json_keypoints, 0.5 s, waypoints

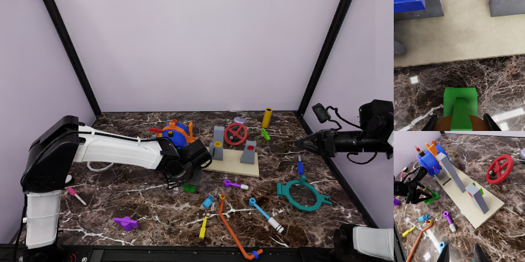R 262 -327 217, 46 76 -47, 67 -64 -38, 24. L 265 20 41, 48 -13 -87, -25 -97 1, 47. Camera -173 -25 634, 76 3 -65, 2 -100 -2
{"right": {"points": [206.9, -418.1, 273.6, 247.0, -313.3, 225.8, 276.2, -341.3, 209.0]}, "left": {"points": [207.6, 36.4, 144.8, 256.9, -12.5, 41.3, 273.5, 52.9, 40.2]}}

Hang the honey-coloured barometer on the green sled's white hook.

{"right": {"points": [206.8, -418.0, 273.5, 246.7, -313.1, 225.8, 276.1, -341.2, 208.9]}, "left": {"points": [212.7, 34.5, 141.4, 267.7, 6.8, 37.7, 273.6, 28.9, 37.5]}}
